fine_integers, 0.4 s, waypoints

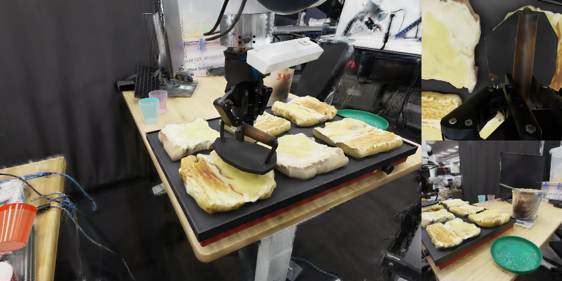R 491 190 156, -2 -3 -100, 6 100 -3, 21. Camera 205 528 382, 66 -57 -48, -66 -75 -2
49068,19039,15602,-1005,-31192,401,2143

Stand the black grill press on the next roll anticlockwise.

45084,6439,18774,-2583,-30842,1190,0
